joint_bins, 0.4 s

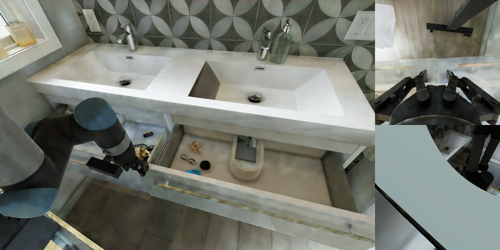R joints -242 -59 152 -185 -85 121, 283 -199 -90, 10 0 -99, 6 100 1, 56. Camera 28 -505 445, 66 26 -70, 30 -95 -6

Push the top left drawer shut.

146 139 113 118 145 148 167
